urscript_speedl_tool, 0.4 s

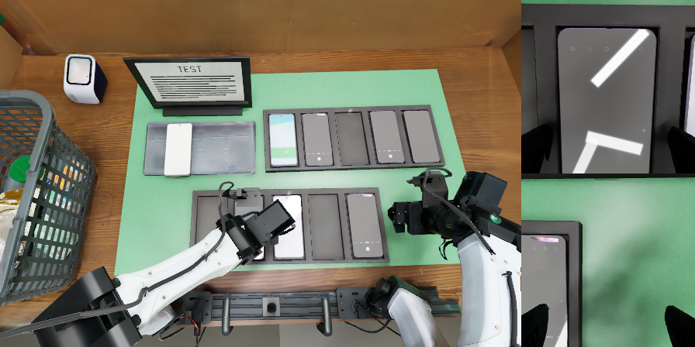R 359 697 145, -1 94 33, 100 0 3, 89. L -27 747 122, -2 94 34, 100 1 1, 90. Camera 791, 0 94 33, 100 0 0

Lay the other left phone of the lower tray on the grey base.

speedl(in_tool([0.000, 0.000, 0.000, 0.00, 0.00, 0.00]), a=5) # right
rq_move(17) # right
speedl(in_tool([0.000, -0.002, 0.003, 0.02, 0.00, 0.00]), a=5) # left
rq_move(10) # left
